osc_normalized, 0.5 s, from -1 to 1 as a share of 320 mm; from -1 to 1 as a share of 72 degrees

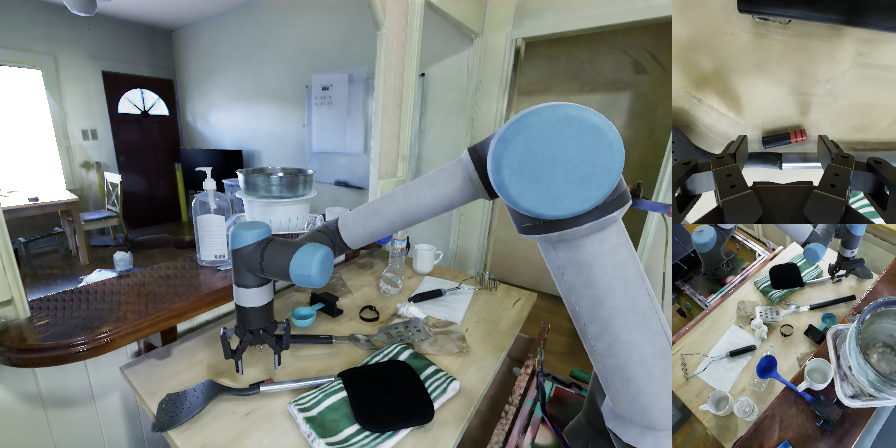R 582 315 53, -1 0 -100, -56 -83 1, 62. Camera 93 646 525, 62 -73 -28, -76 -65 2

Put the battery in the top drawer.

[-0.007, -0.001, -0.086, 0.033, 0.040, 0.001, -0.46]
